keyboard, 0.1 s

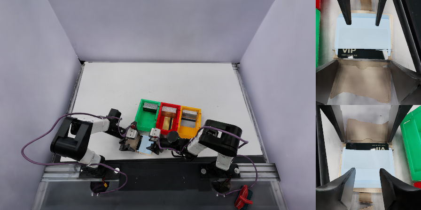R -42 924 308, -90 36 23, 25 -1 97, 41. L -117 936 324, 83 53 -19, -22 -1 -98, 90. Camera 957, 0 86 52, 100 -1 0

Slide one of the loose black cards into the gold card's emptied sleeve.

R> f1 L> a2 w1 l1 x5
